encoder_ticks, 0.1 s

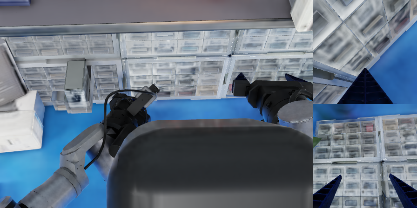R joints -86 -80 98 -130 170 -65 21, 508 -252 240, 83 -6 -56, 7 100 0, 103. L joints -41 20 -41 -65 -9 24 70, 592 39 40, 82 -34 -45, -54 -71 -45, 0. Camera -24 21 944, 55 -2 -83, -4 -100 0
1066,1136,3161,572,3986,1312,2290,103,1584,2273,1582,1307,1941,2319,2844,0

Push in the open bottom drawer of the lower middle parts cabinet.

1066,1136,3161,572,3986,1312,2290,103,1583,2272,1582,1308,1941,2318,2845,0
